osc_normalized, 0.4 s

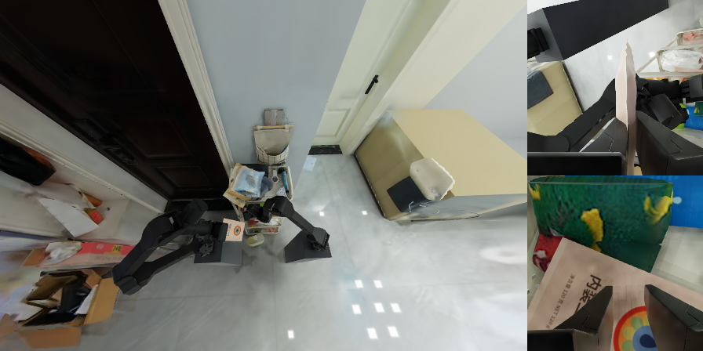R 257 63 40, 49 35 -80, 34 -92 -20, 19. L 36 158 453, 8 -61 -79, 29 77 -56, 2. Camera -107 -1 1094, 53 -2 -85, -4 -100 0

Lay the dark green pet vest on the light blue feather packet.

[0.058, 0.002, 0.017, 0.024, -0.091, -0.061, 0.54, 0.000, 0.000, 0.000, 0.000, 0.000, 0.000, 1.00]
